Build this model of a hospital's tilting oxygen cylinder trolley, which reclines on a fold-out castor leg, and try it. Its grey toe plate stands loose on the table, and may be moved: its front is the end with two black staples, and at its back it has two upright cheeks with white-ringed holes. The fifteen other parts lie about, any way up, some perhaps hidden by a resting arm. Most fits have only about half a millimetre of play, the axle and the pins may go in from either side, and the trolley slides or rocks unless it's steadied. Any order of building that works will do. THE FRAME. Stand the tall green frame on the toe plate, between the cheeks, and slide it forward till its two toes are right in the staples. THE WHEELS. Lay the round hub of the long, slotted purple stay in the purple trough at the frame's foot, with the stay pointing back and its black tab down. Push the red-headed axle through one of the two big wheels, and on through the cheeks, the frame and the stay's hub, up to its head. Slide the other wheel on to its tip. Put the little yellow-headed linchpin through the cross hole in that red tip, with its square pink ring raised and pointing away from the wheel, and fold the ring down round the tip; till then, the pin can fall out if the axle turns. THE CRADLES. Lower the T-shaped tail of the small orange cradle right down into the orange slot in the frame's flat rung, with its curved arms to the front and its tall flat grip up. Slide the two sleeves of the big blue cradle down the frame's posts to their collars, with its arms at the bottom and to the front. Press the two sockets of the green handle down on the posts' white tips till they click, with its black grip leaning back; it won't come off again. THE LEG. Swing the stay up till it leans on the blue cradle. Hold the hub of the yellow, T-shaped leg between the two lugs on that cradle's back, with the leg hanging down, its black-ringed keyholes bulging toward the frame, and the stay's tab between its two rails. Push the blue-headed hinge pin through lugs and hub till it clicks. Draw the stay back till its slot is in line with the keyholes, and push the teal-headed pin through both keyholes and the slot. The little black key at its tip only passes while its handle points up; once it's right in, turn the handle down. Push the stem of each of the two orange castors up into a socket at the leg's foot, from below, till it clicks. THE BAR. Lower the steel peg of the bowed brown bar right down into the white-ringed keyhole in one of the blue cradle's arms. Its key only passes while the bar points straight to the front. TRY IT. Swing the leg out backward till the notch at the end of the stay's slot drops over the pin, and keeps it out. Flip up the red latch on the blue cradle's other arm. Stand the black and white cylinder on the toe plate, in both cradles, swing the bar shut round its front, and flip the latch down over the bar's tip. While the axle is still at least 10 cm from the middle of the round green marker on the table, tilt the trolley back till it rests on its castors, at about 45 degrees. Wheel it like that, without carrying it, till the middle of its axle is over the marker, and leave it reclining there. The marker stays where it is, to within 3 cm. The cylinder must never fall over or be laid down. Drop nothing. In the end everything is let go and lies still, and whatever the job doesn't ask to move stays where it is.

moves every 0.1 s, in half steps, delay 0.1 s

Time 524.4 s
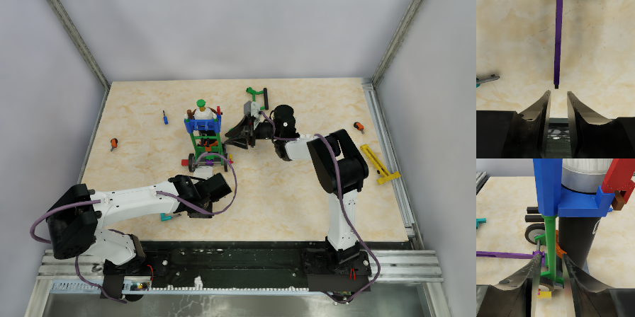C561 R479700384400499501501501600023 L462727330499592539600501499020

hold
R486506500
R476510500502500500500
R470510499
R469514503
R472516510
R475518514
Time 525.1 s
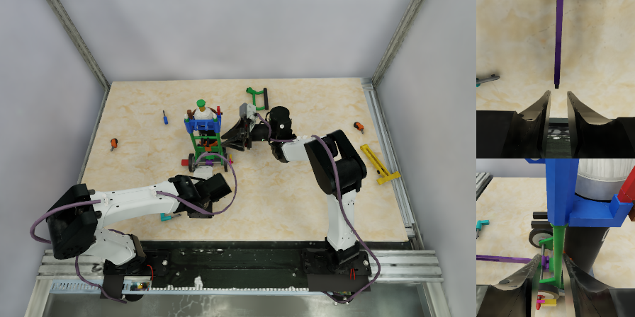C561 R475700382400499500500501600023 L462727330499592539600501499020

R477518516
R475520514
R473518514
R475516514
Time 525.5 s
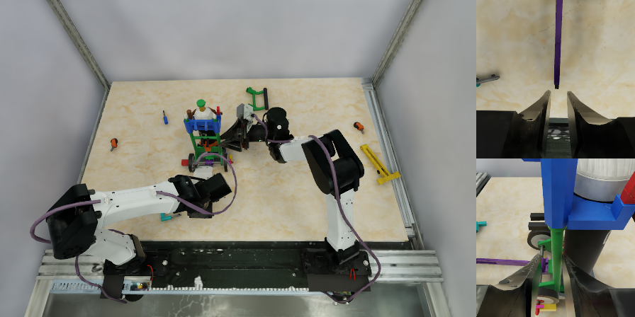C561 R473701382400500500500502600023 L462727330499592539600501499020

R480514513
R486512514
R490512512
R490510512
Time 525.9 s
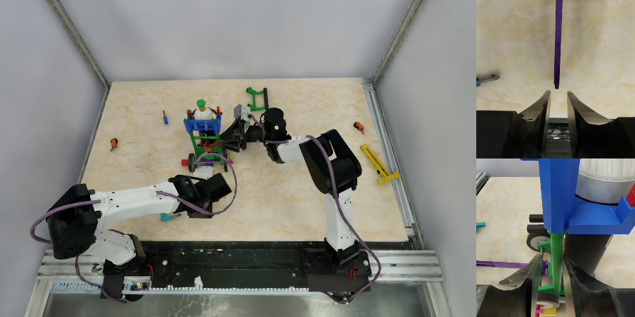C561 R472702382400500500500502600023 L462727330499592539600501499020

R490510512
R492510511
R495504507
R497498506
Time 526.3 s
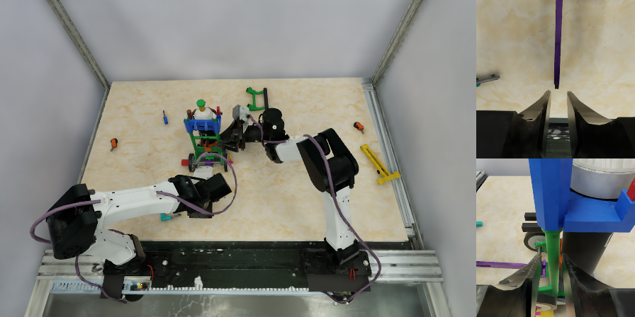C561 R470704384400500501501502600023 L462727330499592539600501499020

R499494504
R500496502
hold
hold
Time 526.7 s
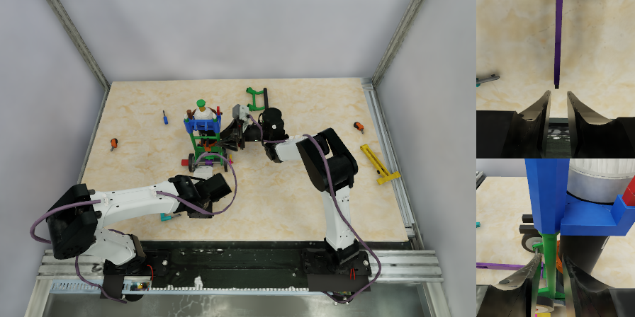C561 R470703384400499501501500600023 L462727330499592539600501499020

hold
R500502498498498500477
R500502498498498500477
R500502498498498500486
